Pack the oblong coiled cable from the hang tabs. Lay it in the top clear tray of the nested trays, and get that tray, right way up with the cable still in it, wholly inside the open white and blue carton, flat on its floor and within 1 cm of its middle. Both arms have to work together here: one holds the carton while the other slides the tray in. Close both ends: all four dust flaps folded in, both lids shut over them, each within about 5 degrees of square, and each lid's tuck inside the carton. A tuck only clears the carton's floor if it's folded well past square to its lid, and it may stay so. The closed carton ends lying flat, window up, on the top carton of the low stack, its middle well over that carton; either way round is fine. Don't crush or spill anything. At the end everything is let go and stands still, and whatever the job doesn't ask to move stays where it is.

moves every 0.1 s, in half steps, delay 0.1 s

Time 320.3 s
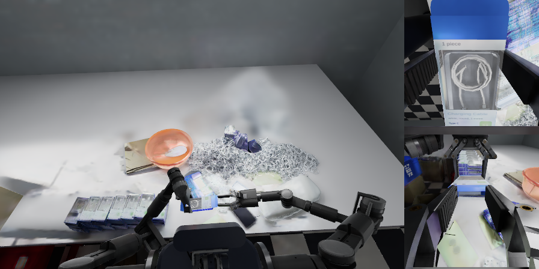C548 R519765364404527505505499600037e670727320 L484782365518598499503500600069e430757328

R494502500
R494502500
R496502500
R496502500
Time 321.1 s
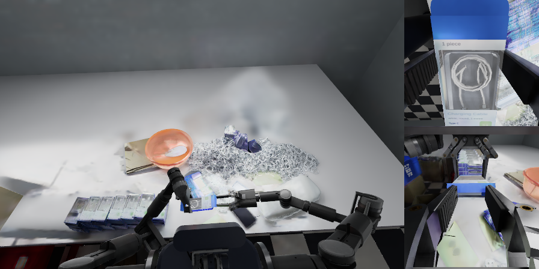C548 R518766365404527505505499600037e669728321 L484782365518598499503500600069e430757328

hold
hold
R492504500
R486506499
R484506499
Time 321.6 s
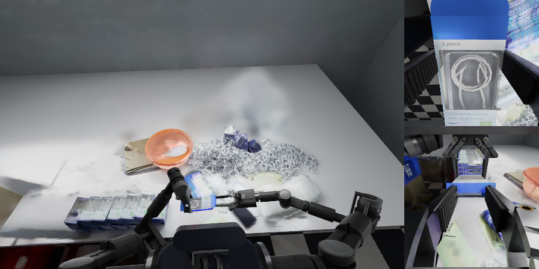C548 R517767365404527505505500600037e668728322 L484782365518598499503500600069e430757328

R484506499
R490504500
R494502500
R504500498
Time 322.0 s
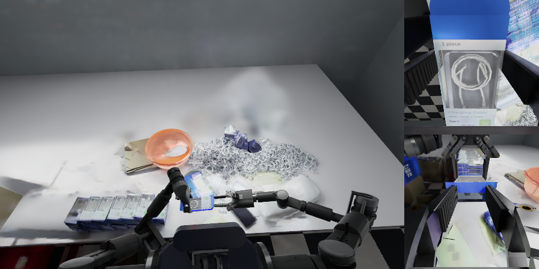C548 R514767365404527505505500600037e667729323 L484782365518598499503500600069e430757328

R512498497
R512510497
R510522496
R494518496
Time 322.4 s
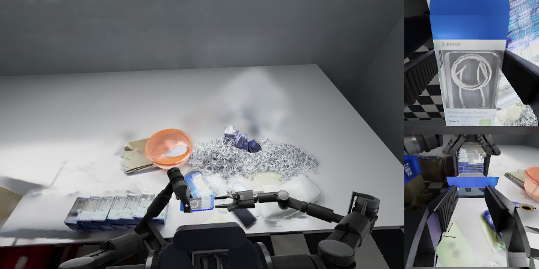C548 R516769364404527504504499600037e667730322 L484782365518598499503500600069e430757328

R482510499
R480506499
R484504499
R486502501
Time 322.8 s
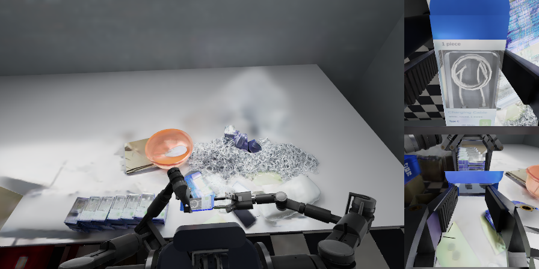C548 R513771364404527505505500600037e666732322 L484782365518598499503500600069e430757328

R488502503
R494502502
hold
R506498498e504490502
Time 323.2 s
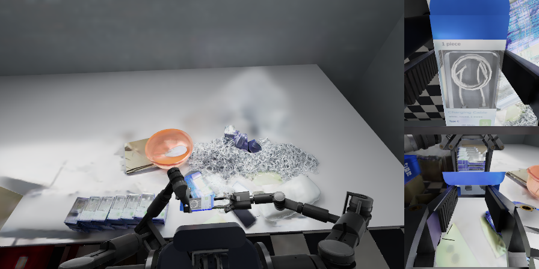C548 R512771364404527504504500600037e665732323 L483782365517598499502500600069e430757328

R512494499e510486500
R516494499
R510498500
R510498500
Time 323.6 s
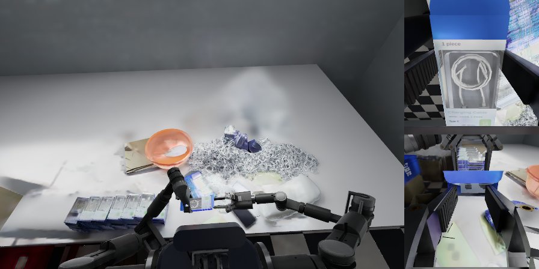C548 R514771364404527505505500600037e666730323 L484782365518598499503500600069e430757328

R512496501
R512496503
R510496502
R508496502
